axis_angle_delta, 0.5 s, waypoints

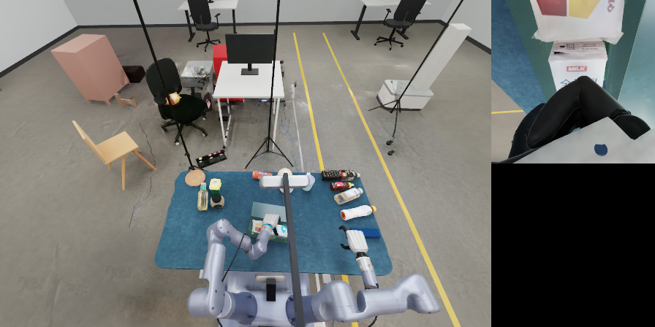R 319 -397 193, 40 47 -79, 88 3 47, 70, tips -23 85 129, -37 143 142, -32 79 89, -45 82 71, -59 81 57. L 396 -79 113, -17 -47 -87, 96 -26 -5, 66, tips -2 85 130, 13 141 146, 18 81 91, 33 83 75, 50 82 65. Camera -69 72 1285, 63 3 -77, 2 -100 -3

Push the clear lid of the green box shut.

right position: 0.0 0.0 0.0; rotation: 0.79 0.32 -0.52 0.1; gripper: 7.4; thumb: 0.0 0.1 -0.1; index: 0.0 0.0 0.0
left position: 5.1 3.5 4.0; rotation: -0.11 0.73 0.67 14.0; gripper: 5.4; thumb: 0.0 0.3 -0.3; index: 0.0 -0.5 0.0
